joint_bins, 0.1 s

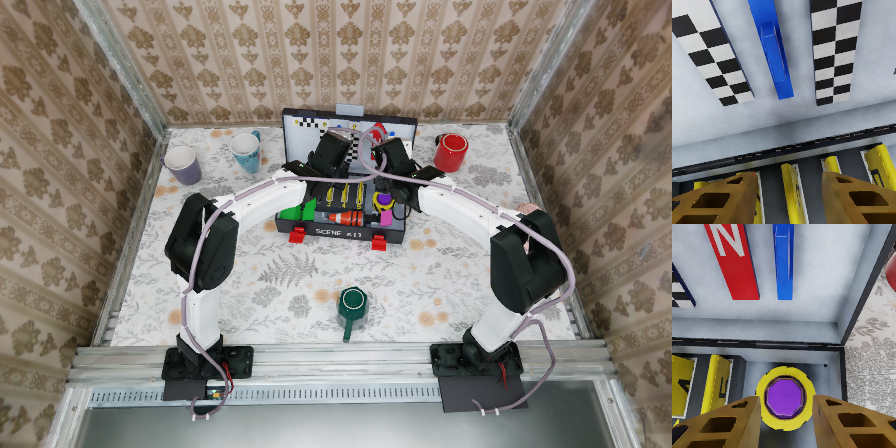R joints 28 97 71 -24 22 27, 416 -131 151, 70 -3 -71, -7 -100 -3, 25. L joints -42 113 87 -18 -21 -9, 454 16 149, 74 -14 -65, -29 -95 -12, 30. Camera -159 8 901, 51 0 -86, -1 -100 -1

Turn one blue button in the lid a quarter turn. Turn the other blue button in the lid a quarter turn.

128 130 127 135 131 127 71 128 131 129 131 125 126 81
